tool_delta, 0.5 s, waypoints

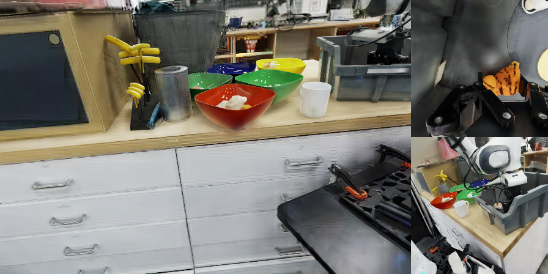R 603 268 813, 2 100 -2, -15 2 99, 56. Camera 305, -4 48 88, 100 7 0

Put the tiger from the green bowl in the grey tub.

R504496509498502501519
